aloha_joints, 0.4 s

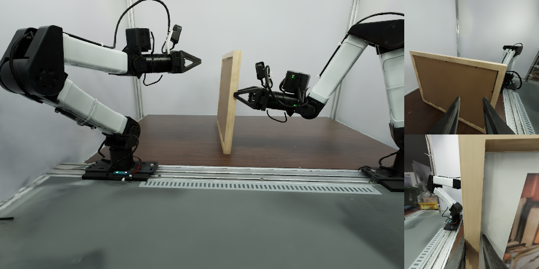R joints 61 109 43 76 -32 6, 154 59 208, -6 99 15, 100 6 0, 26. L joints -20 37 28 13 48 -5, 193 198 310, 38 -92 4, -92 -38 5, 39. Camera -560 130 303, 95 6 -31, 6 -100 0
[-0.346, 0.649, 0.487, 0.222, 0.838, -0.091, 0.41, 1.061, 1.907, 0.758, 1.326, -0.561, 0.102, 0.27]

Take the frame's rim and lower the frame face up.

[-0.090, 0.607, 0.713, -0.249, 0.819, 0.085, 0.43, 1.111, 1.856, 0.922, 0.927, -0.520, 0.004, 0.13]
